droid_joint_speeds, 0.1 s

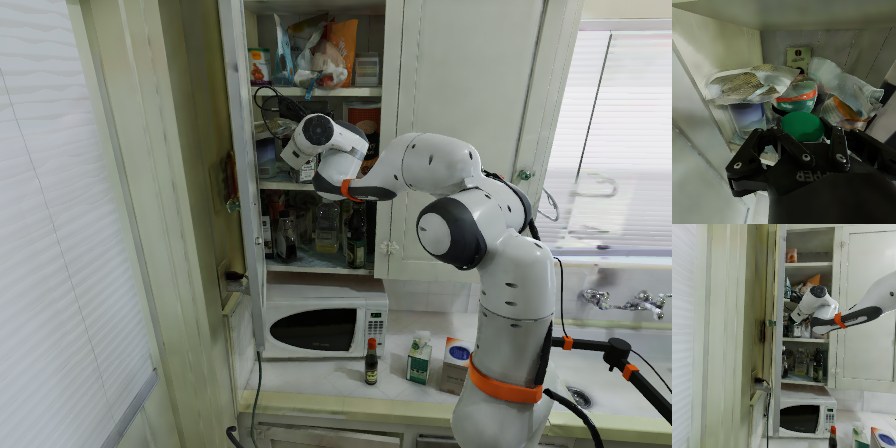R joints 8 6 -8 -87 -59 155 -117, 785 -33 782, 89 -36 -26, -38 -93 0, 67. Camera -240 526 978, 77 -52 -37, -55 -83 0

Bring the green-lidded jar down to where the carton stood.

[0.00, 0.00, 0.00, 0.00, 0.01, 0.00, -0.01, 0.69]
